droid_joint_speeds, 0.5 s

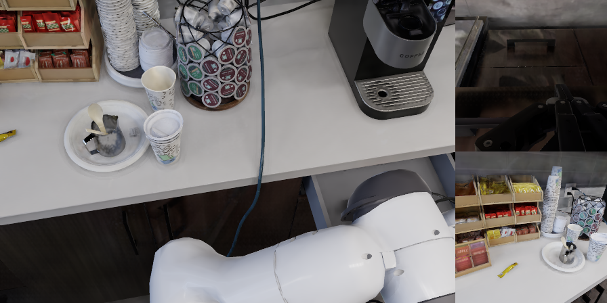R joints -92 50 13 -114 56 157 -139, 149 -529 -129, 47 1 -88, -3 100 0, 0. Camera -212 -27 1107, 55 -8 -83, -14 -99 0

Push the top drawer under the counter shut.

[0.00, 0.00, 0.00, 0.00, 0.00, 0.00, 0.00, 1.00]
